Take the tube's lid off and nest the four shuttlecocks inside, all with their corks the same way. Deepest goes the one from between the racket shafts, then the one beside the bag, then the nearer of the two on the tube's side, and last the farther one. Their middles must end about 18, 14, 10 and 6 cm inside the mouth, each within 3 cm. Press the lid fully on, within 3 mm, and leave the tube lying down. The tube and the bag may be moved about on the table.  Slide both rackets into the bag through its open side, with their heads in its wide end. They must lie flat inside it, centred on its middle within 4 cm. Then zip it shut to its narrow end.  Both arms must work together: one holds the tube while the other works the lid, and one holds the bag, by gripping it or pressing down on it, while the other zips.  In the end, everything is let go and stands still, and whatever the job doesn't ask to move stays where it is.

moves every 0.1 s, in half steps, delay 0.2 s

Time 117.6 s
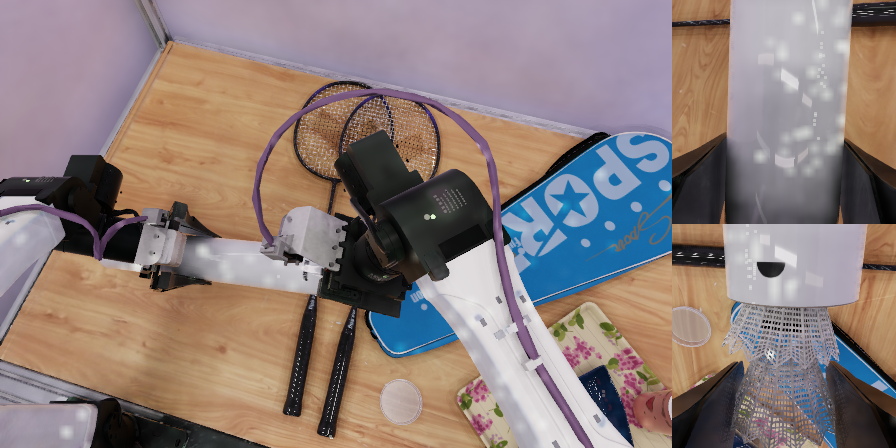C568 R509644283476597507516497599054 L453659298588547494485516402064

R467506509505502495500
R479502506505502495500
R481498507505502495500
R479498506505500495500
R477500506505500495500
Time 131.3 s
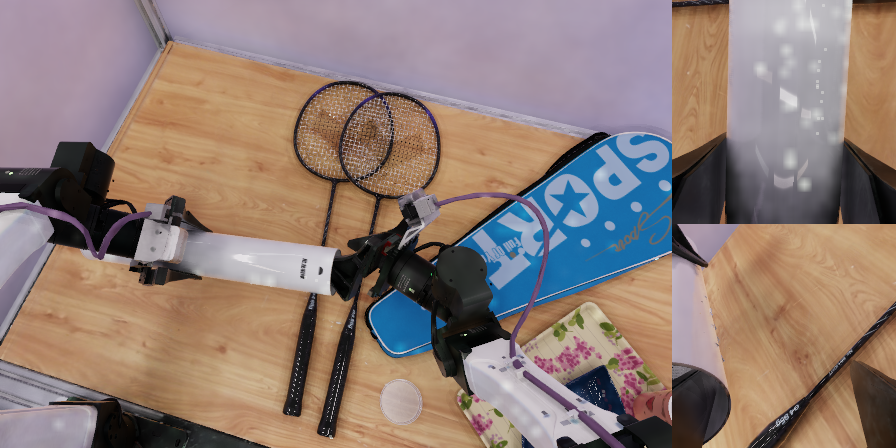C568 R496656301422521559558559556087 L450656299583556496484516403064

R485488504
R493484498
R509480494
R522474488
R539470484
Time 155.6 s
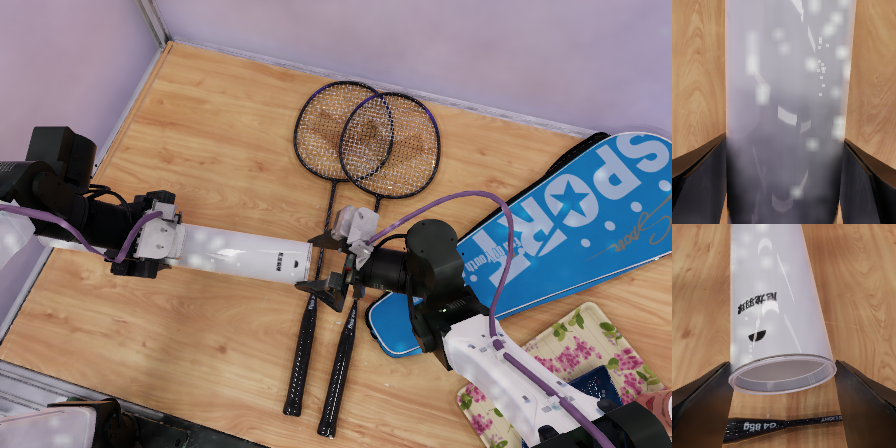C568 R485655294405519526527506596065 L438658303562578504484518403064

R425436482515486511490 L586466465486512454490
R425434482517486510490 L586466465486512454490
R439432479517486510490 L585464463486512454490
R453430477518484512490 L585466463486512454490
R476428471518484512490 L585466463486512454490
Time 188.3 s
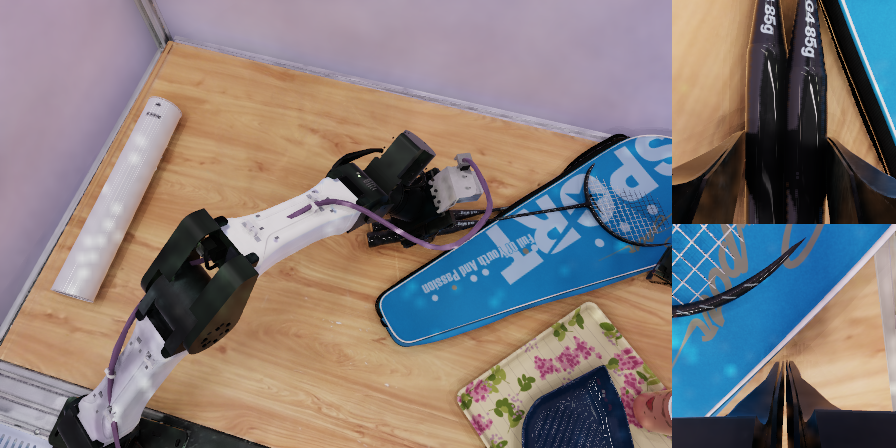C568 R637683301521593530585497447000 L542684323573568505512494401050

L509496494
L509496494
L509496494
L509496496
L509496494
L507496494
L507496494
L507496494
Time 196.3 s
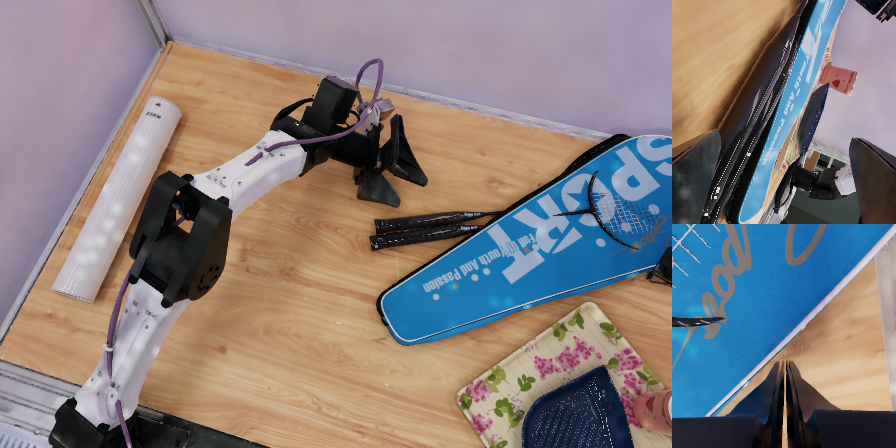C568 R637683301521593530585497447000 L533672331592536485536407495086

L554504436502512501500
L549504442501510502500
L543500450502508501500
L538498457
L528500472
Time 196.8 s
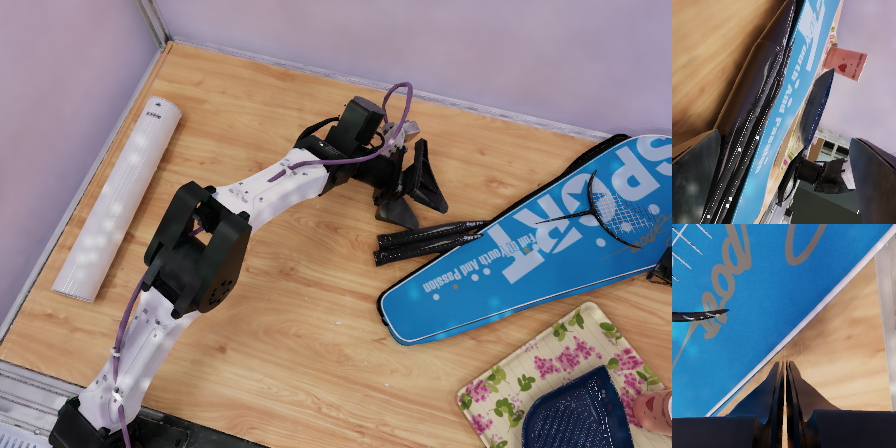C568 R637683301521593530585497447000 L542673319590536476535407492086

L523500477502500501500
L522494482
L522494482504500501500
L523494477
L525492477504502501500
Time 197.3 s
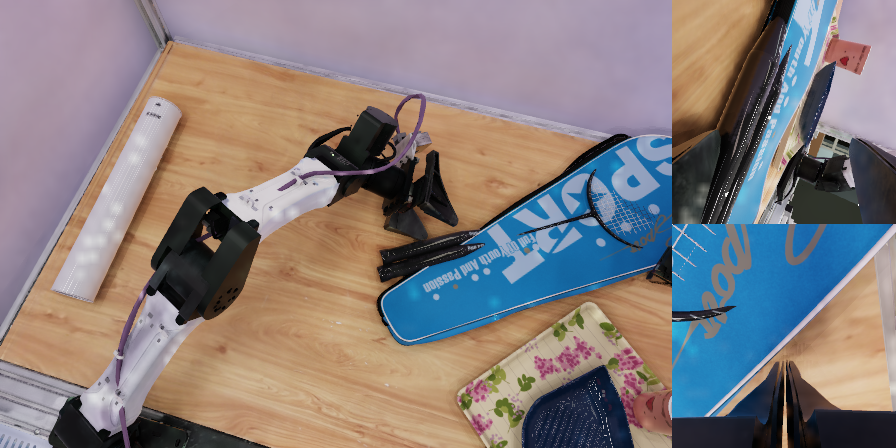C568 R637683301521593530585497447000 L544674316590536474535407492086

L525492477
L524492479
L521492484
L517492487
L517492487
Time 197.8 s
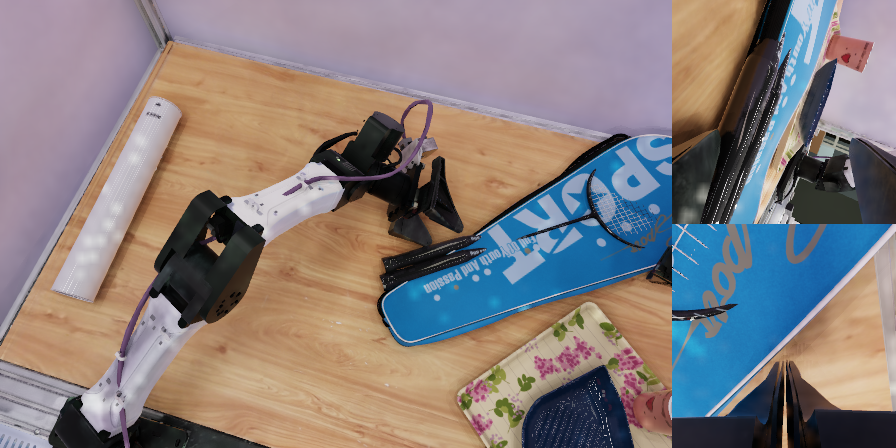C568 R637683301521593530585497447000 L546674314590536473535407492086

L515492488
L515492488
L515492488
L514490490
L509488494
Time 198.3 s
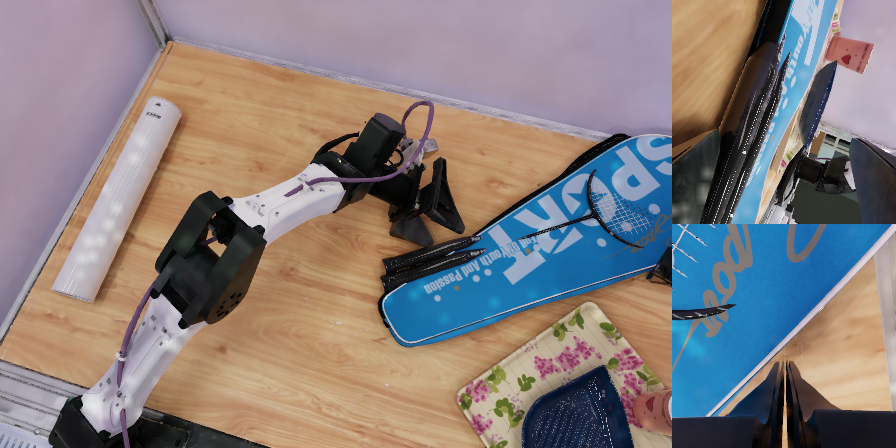C568 R637683301521593530585497447000 L547675313589536474535407491086

L503486497
L501484502
L499482504
L499482504
L499482504
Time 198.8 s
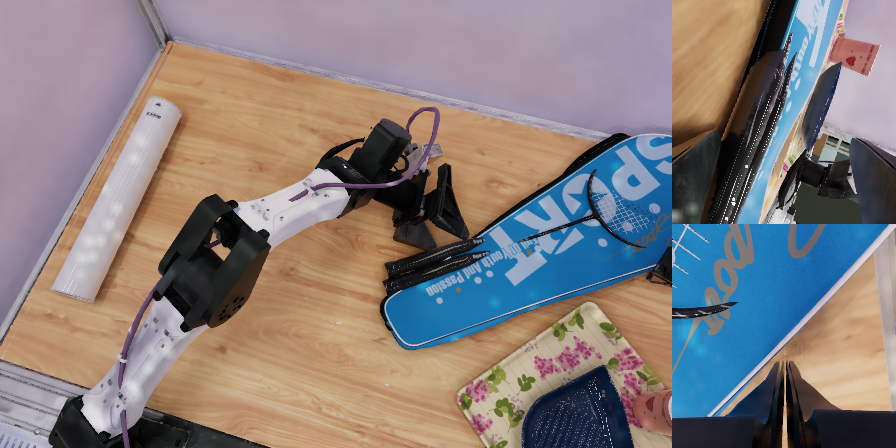C568 R637683301522593530585497447000 L548676311589537474536407491086

L499482504
L499486504
L499492502
hold
hold
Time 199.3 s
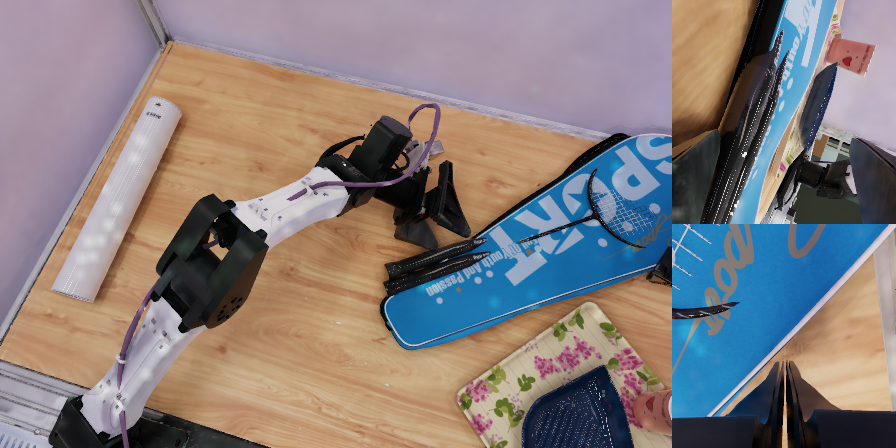C568 R637683301522593530585497447000 L548673312589537475535407490086

L498504501
L498504501
L498504501
L498504501
L498504501
L498504501
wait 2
L507504488498506499500
L515504478498510499500
L521504470497512497500
L525508462497514497500
L528518456495516497500
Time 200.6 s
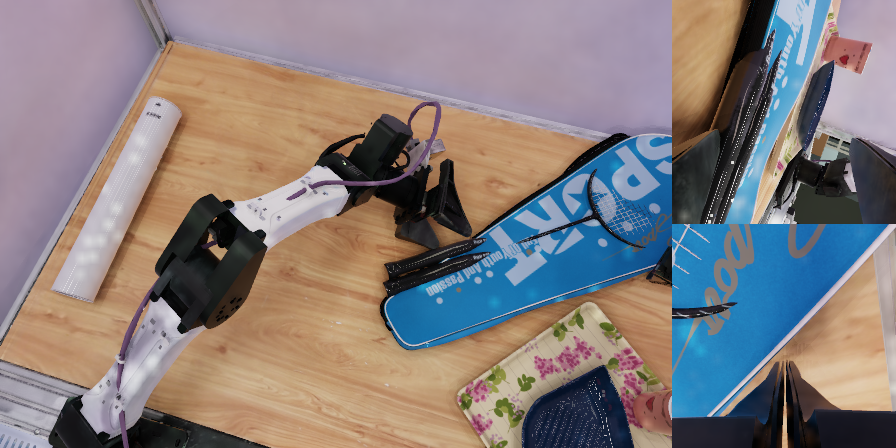C568 R637683301522593530585497447000 L549671311590535473533406489086

L529526453495516497500
L528532456493516498500
L525542460494514500500
L524546465492514500500
L524546467494516500500
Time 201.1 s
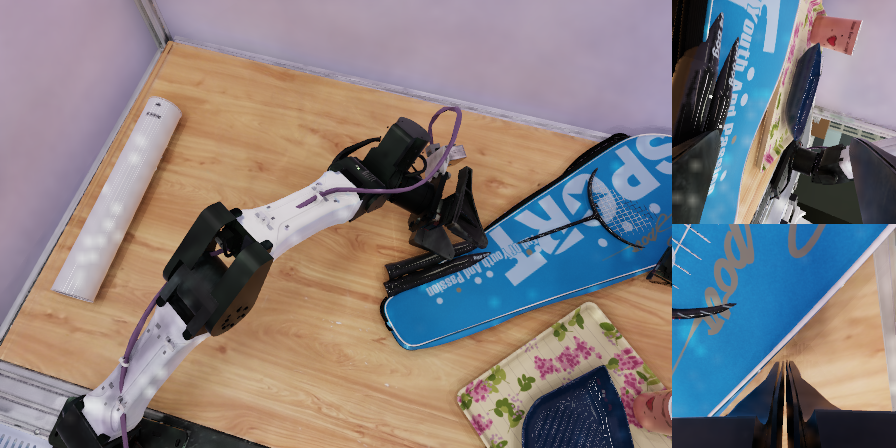C568 R637683301522593530585497447000 L554668304588531465528405487086

L523542469494516500500
L519544470492514502500
L513546470493514504500
L511548472493512506500
L512546474495512503500
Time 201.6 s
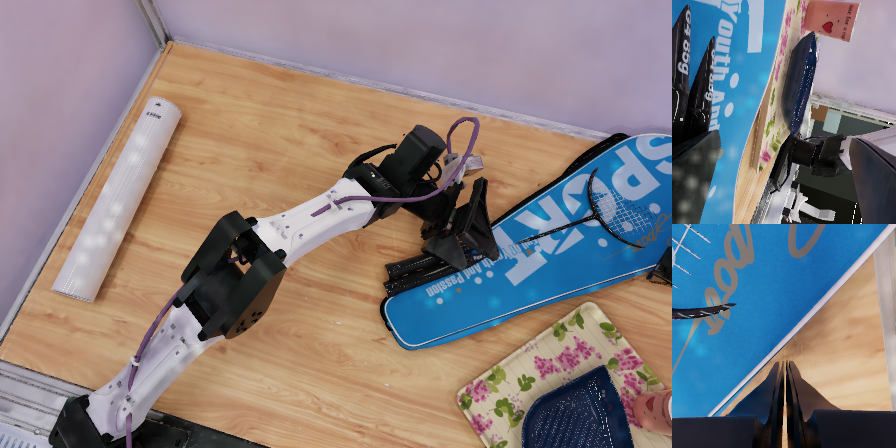C568 R637683301522593530585497447000 L558668300586528458524404486086

L510548475495512503500
L508550475495510505500
L505550480495508505500
L502548485495506505500
L501550487497504505500
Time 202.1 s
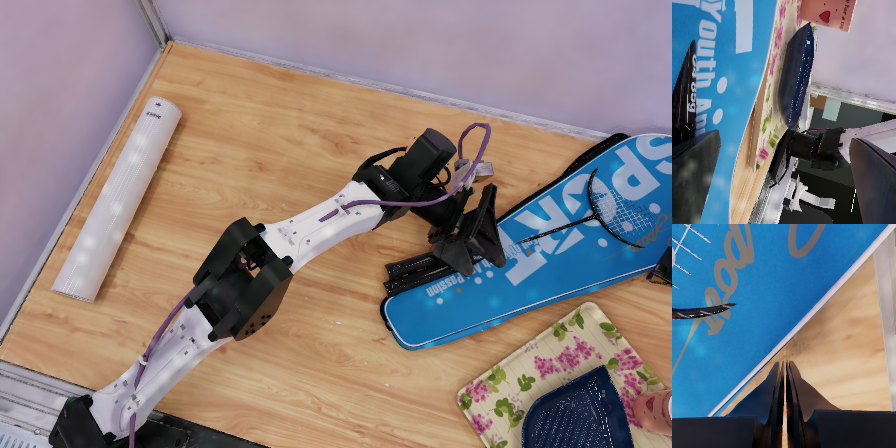C568 R637683301522593530585497447000 L560668297585527454523404486086

L499550490497504505500
L500550492498504507500
L502548491498504507500
L500548492498502507500
L498548492498500509500
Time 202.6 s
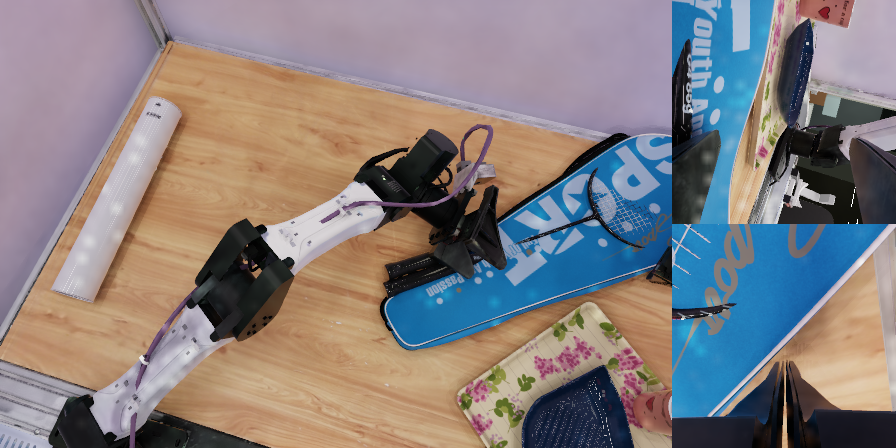C568 R637683301522593530585497447000 L560668297584526452521403486086

L498548492498498509500
L498548492498498509500
L498548494496498509500
L498548494497496511500
L499546496497496511500
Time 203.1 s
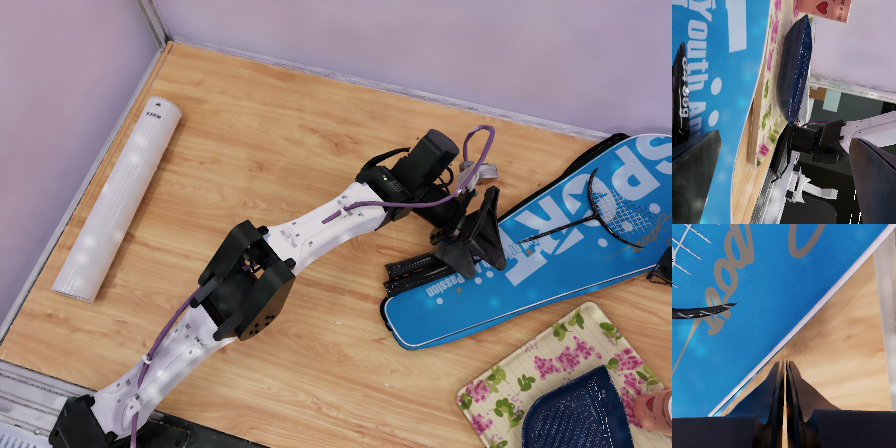C568 R637683301522593530585497447000 L560668297584524451519403485086

L499546496497496511500
L499544496497496513500
L499544496495496514500
L499544496497496513500
L499544496497496513500
L499544496497496513500
L499544496497496513500
L499544496495496514500
L499544496497496513500
L499544496497496513500
L499544496497496513500
L500500500500500500500
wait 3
L494498510499496502500
L488494518497492505500
L480490528496490507500
L475488538494486510500
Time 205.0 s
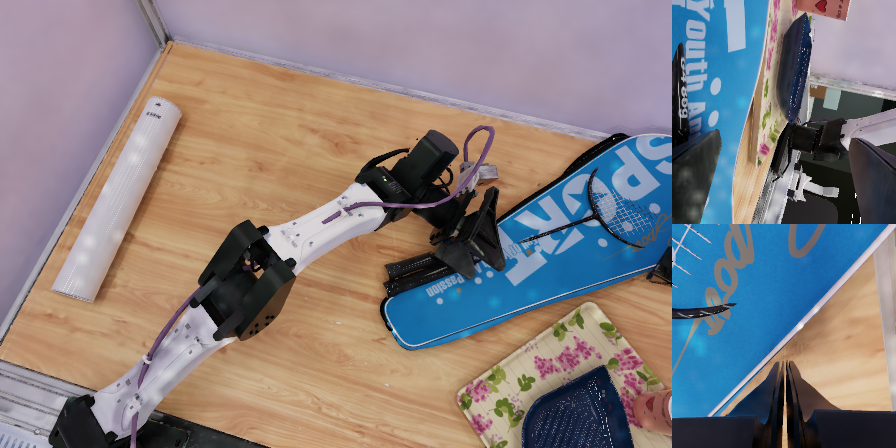C568 R637683301522593530585497447000 L560668296584523450518403485085

L465488548493484512500
L455486557493482512500
L448486569496480509500
L445486576498478509500
L447486580502478508500
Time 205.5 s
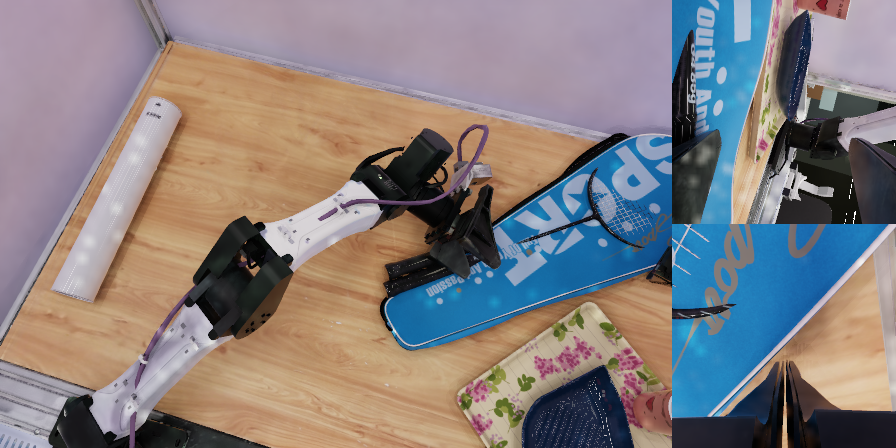C568 R637683301522593530585497447000 L557668298584524451521403488085

L450484579503478505500
L461484566505480505500
L462484562505482505500
L468486560505482505500
L470484558507484504500
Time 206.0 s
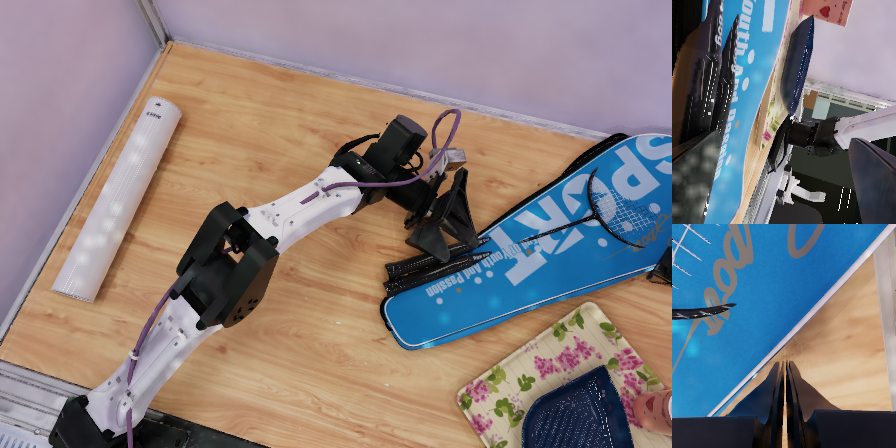C568 R637683301522593530585497447000 L549669307586526456524403491085

L475480546507488502500
L478480543505488503500
L477482545507488502500
L474482550507486504500
L470482553507486504500
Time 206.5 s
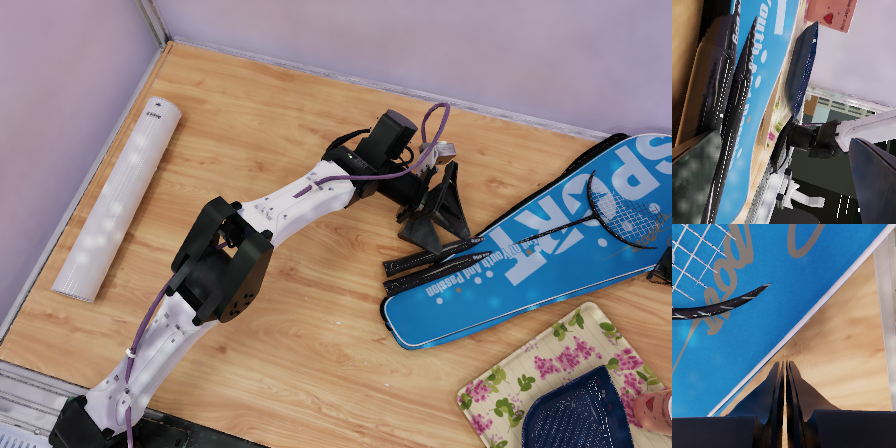C568 R637683301522593530585497447000 L548670309587526458525404492085

L471484555507486504500
L474482552509486502500
L483476539508490500500
L494464524507496494500
L495460520504498493500
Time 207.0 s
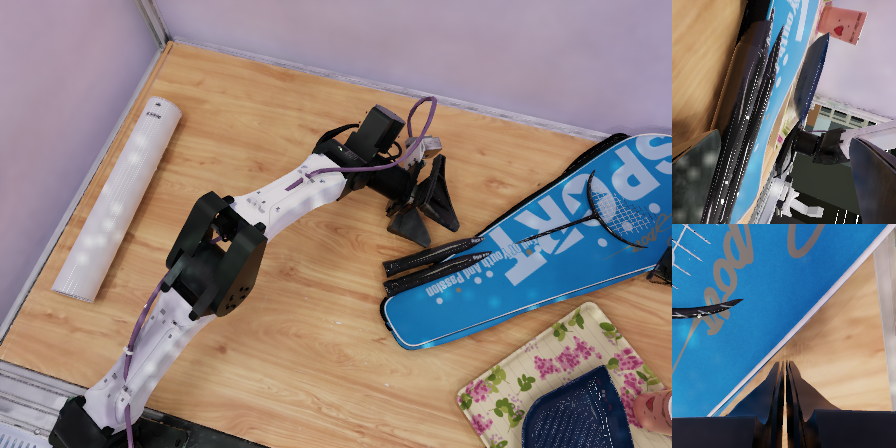C568 R637683301522593530585497447000 L544673314588531463530405492086

L497458519504498493500
L497456519506498492500
L500456516506498492500
L500456516506498492500
L500460515506500492500
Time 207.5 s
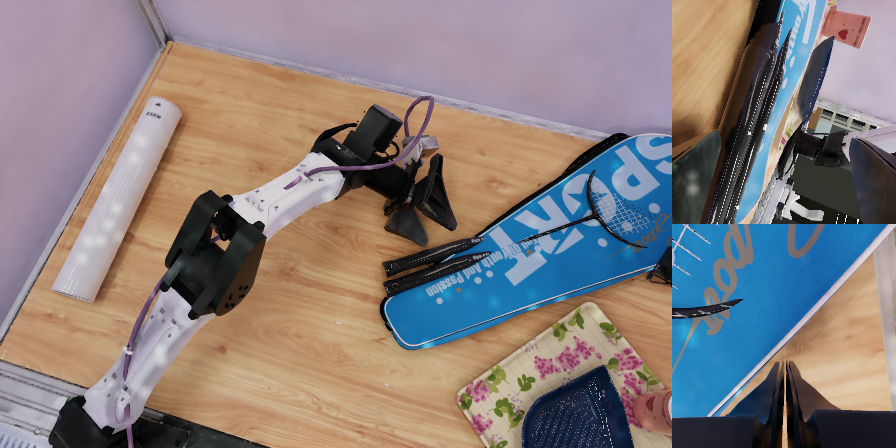C568 R637683301522593530585497447000 L543673314587532463531405492086

L501464510504500493500
L503470503503500495500
L501482496
L502484493
L502484493
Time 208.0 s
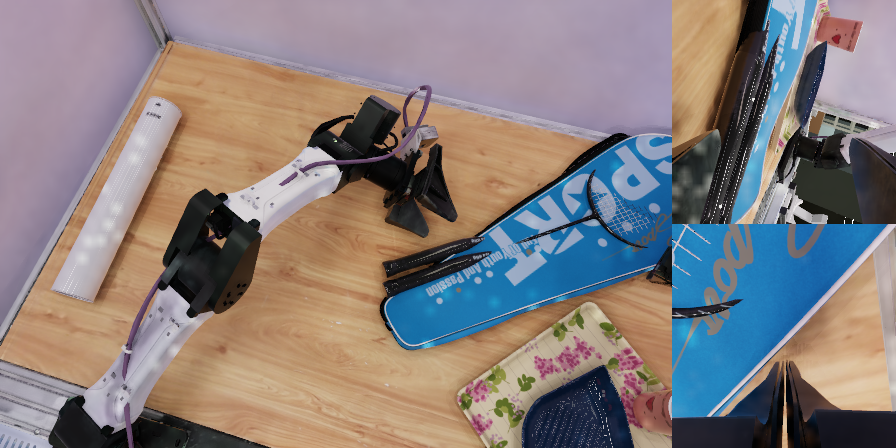C568 R637683301522593530585497447000 L543670317589531465529405490086

L502484493
L501486496
L499492496
hold
L499508498
L499508498
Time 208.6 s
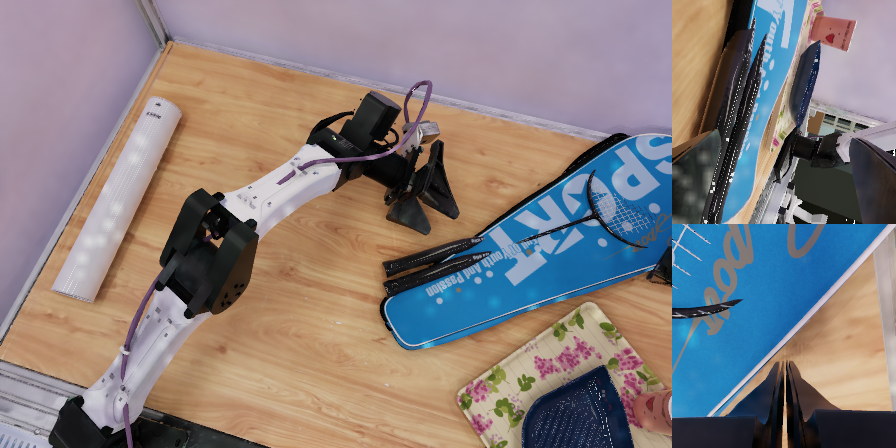C568 R637683301522593530585497447000 L543667317589530466528405489086

L500508500
L500508500
L500506500
L500506500
L500506500
L500506500
L500506500
L501518498
L503528495
L504538493
L506544492
L510542489
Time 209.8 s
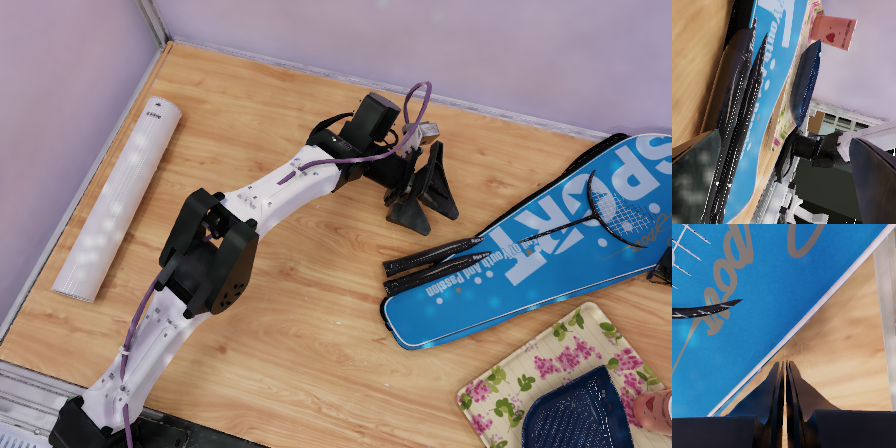C568 R637683301522593530585497447000 L543670317589529466528404490086

L513542486
L515540479499502502500
L521534476
L522528474
L522530474497502503500
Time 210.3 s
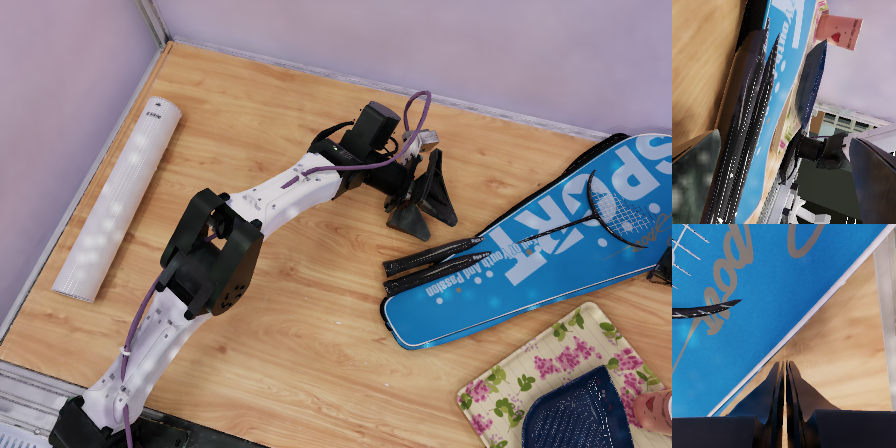C568 R637683301522593530585497447000 L545671315589529465526404489086

L520530474
L523522477
L523524476
L525522471499500504500
L530520463
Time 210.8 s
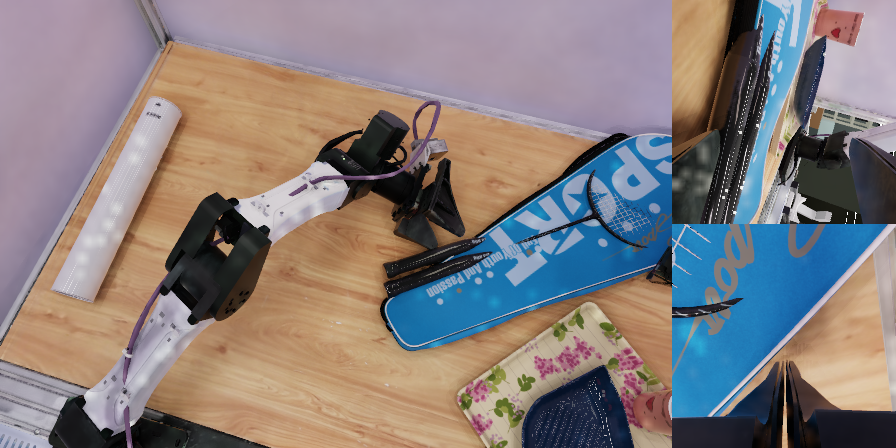C568 R637683301522593530585497447000 L547673311589527463525404489086

L532514463501502504500
L524514473
L523512477
L521510484501498504500
L519510487
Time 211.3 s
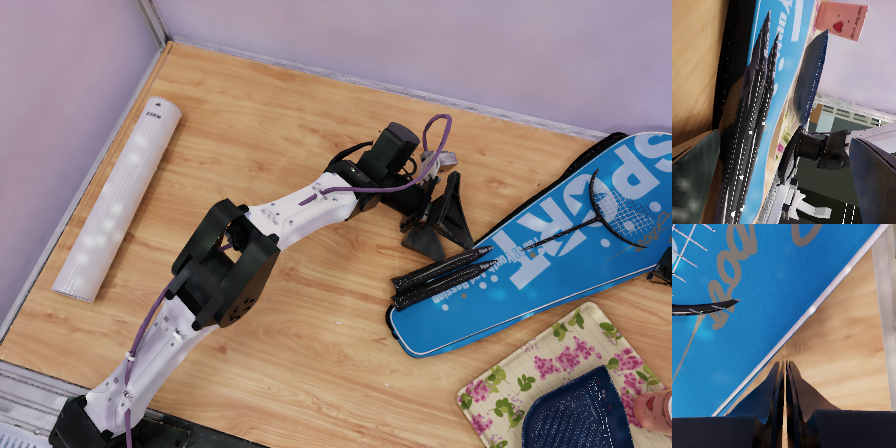C568 R637683301522593530585497447000 L551674305588527460525404490086

L521510486
L522510482503500503500
L522510482
L519510485
L516510492
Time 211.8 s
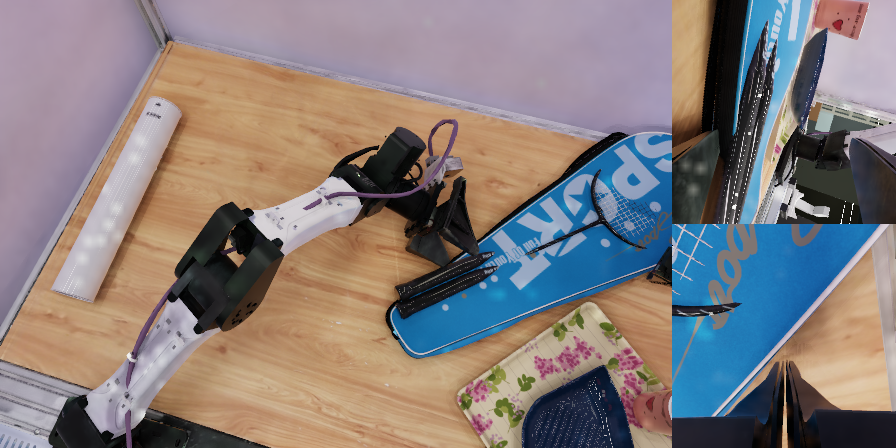C568 R637683301522593530585497447000 L552674303587527459525404490086

L514510496
L512510499
L512510499
L512510499
L510510499
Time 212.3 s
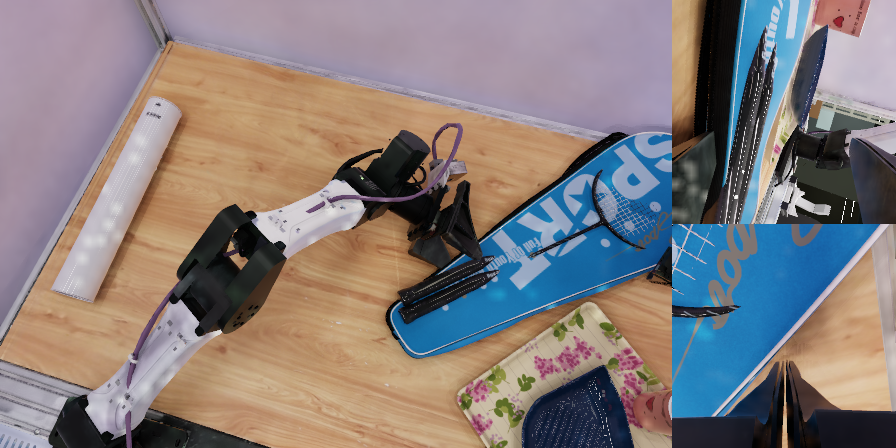C568 R637683301522593530585497447000 L553674302587528459526404490086

L507508502
L505506503
L503504503
L501504504
L501502504
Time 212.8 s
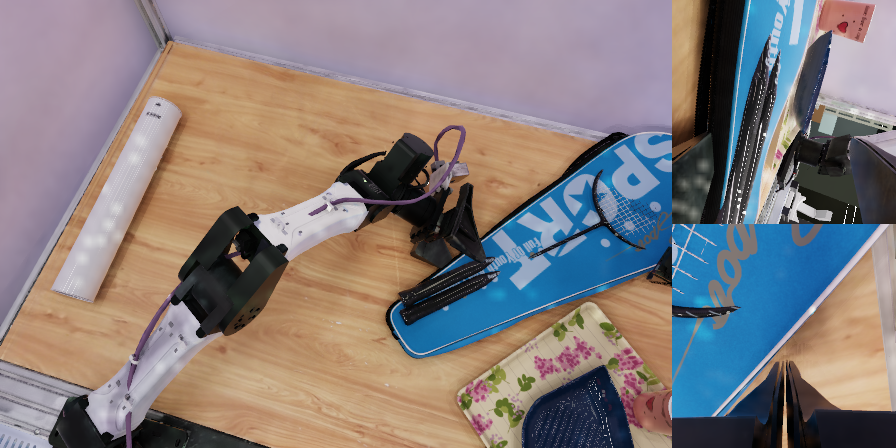C568 R637683301522593530585497447000 L554675301587529460527404489086

L499502502
L499504502
L498506501
L498506501
L498506501
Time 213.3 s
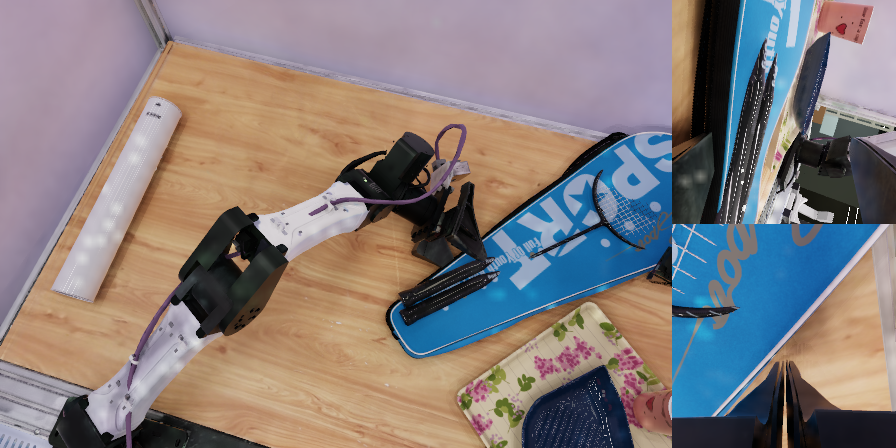C568 R637683301522593530585497447000 L555674302587529460527404488086

L498506501
L498504501
hold
hold
hold
L501498496
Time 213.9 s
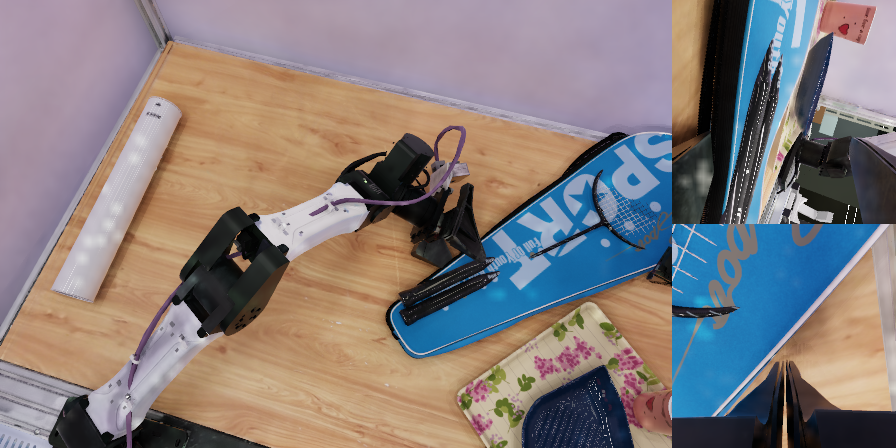C568 R637683301522593530585497447000 L555675302587529460527404489086

L506498490499502498500
L509498485
L511498480498504499500
L512500476
L514502474498506501500
L515502471498506501500
L517502469498506501500
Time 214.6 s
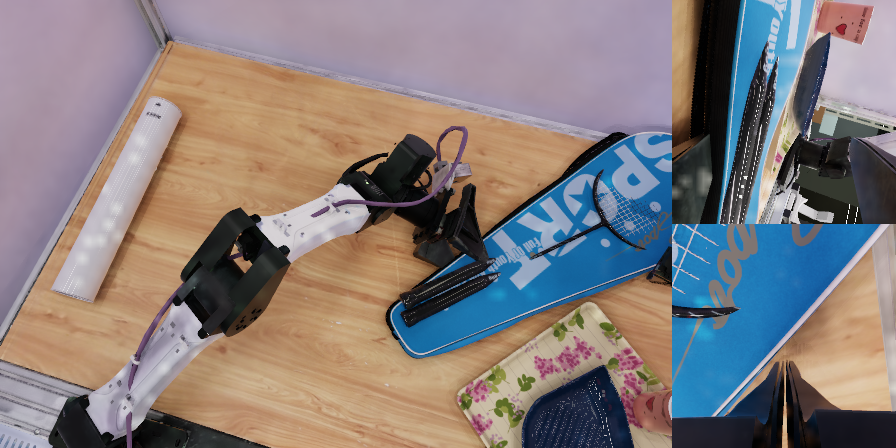C568 R637683301522593530585497447000 L556675300587528460526404488086

L515502469498506501500
L515500471498506501500
L513500478
L511500479
L512500476498504501500
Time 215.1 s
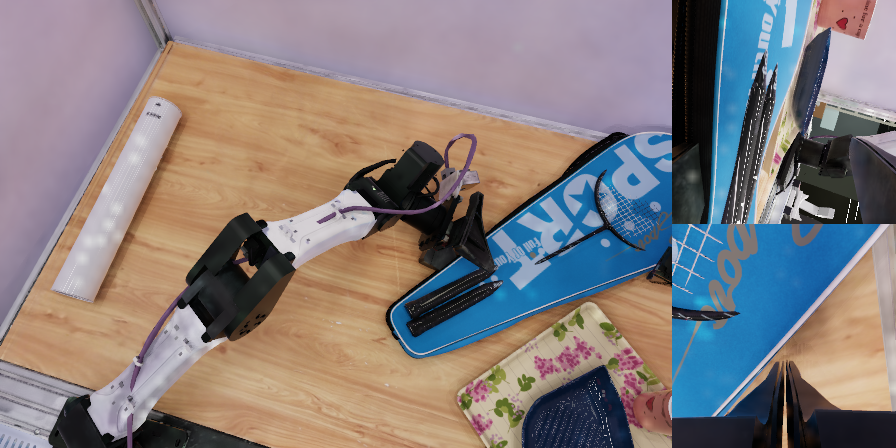C568 R637683301522593530585497447000 L558675297586528458525404488086

L509500479
L508500481
L507500486
L505500488
L506500490
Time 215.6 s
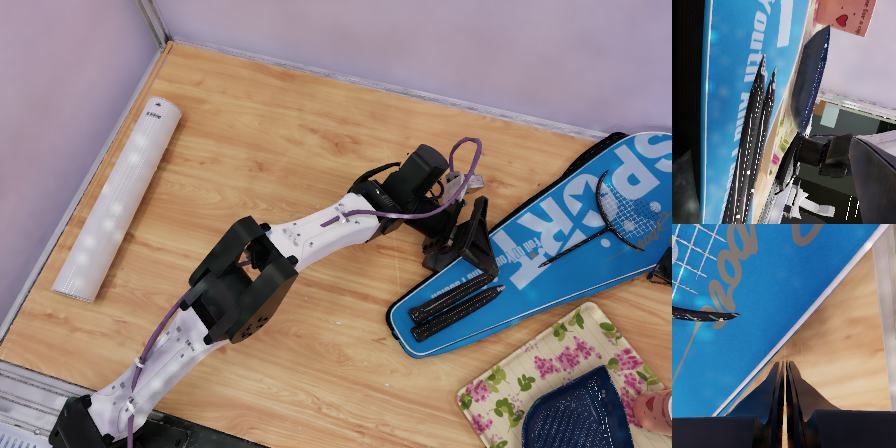C568 R637683301522593530585497447000 L559675296586528457525404488086

L506500490
L504500491
L502500493
L501500496
hold
hold
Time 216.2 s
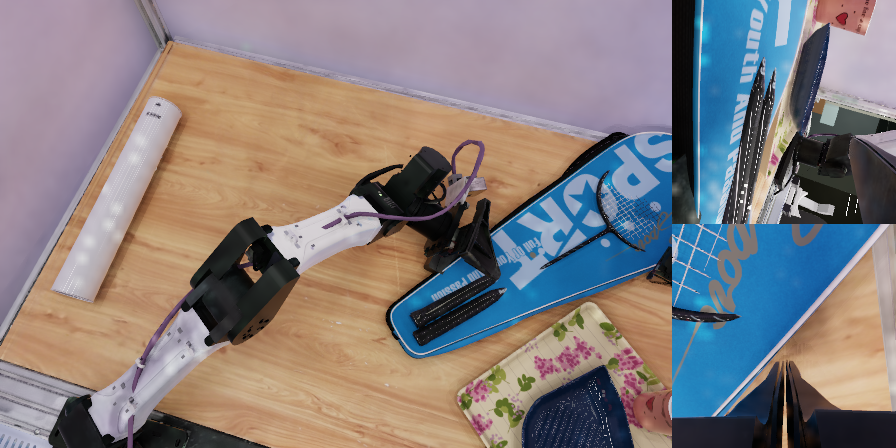C568 R637683301522593530585497447000 L560675294585528456525404488086

hold
L490506501503500505495
L482510501505500511495
L473514501508498516494
L466514503510498522494
L462510506512496524494
L456512507513494528494
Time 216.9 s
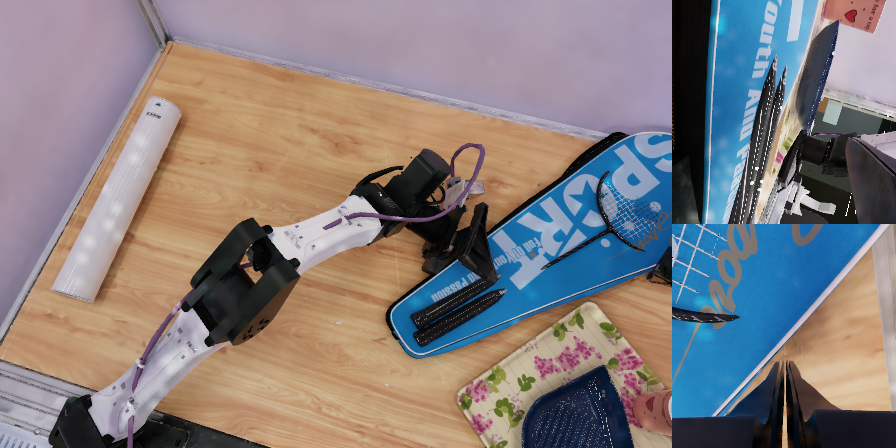C568 R637683301522593530585497447000 L558677293584532455529405486077

L454512508513494528494
L454514508513494526494
L456512505510494524494
L458512505510494524494
L456514505509494525494
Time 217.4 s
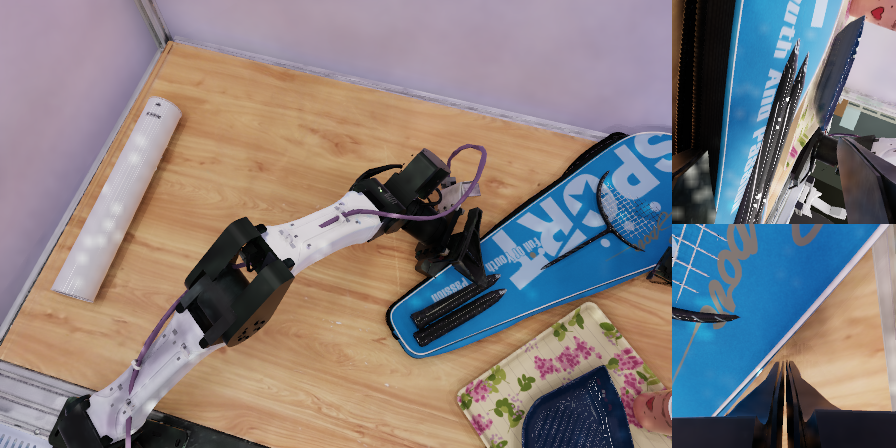C568 R637683301522593530585497447000 L554678293580542458537409481067

L456512507509494525494
L458510507508494523494
L463508508507496519494
L467506507504496515494
L470504506504496514494
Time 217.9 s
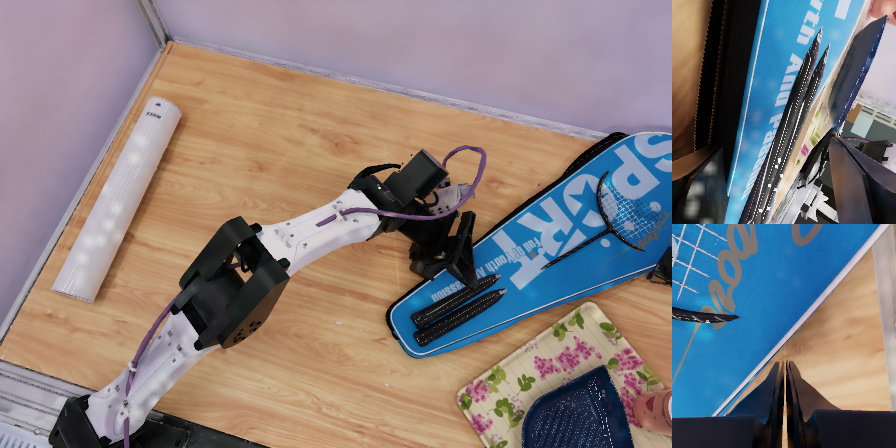C568 R637683301522593530585497447000 L552680293578548460543413478056

L471502508503496512494
L473500507503496512494
L477498506503498510494
L483496506502498506494
L493492504502498501494
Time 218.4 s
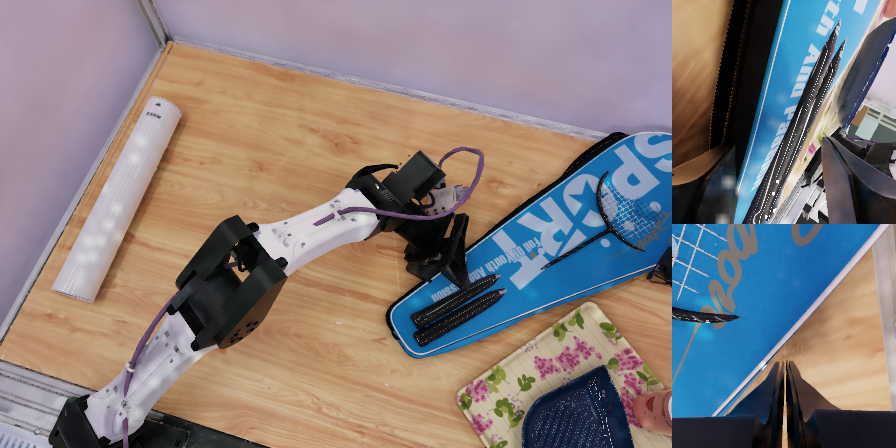C568 R637683301522593530585497447000 L549681293576553461548415478046

L499490502501500498494
L504488501501500496494
L508488500501502496494
L508486500500502494494
L508486500500502494494
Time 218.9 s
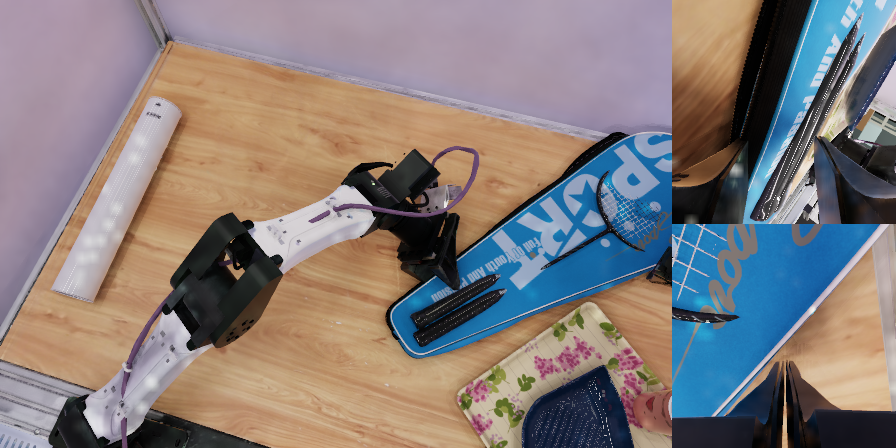C568 R637683301522593530585497447000 L547682294575555462551417478036

L508486500500502494494
L508486500500502494494
L508488500500502494494
L508486500500500494494
L506488500501500496494
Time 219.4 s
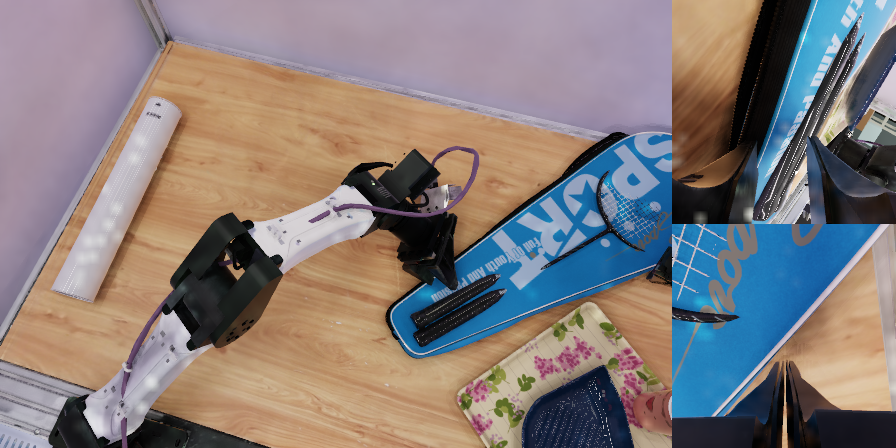C568 R637683301522593530585497447000 L547682294575555462550416478027

L506490500501500496494
L504492501499500498495
L502492501499500498495
L502494499500500500507
L502494499
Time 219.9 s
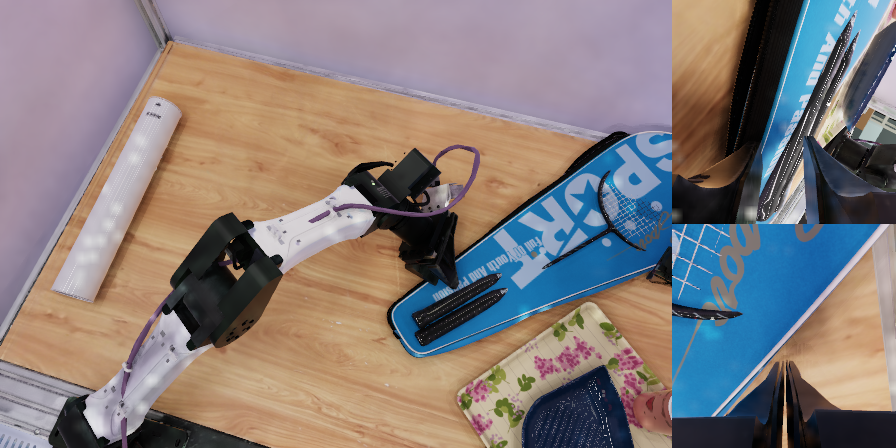C568 R637683301522593530585497447000 L548681294576554462549416477024

L502494499
L501494502
hold
hold
hold
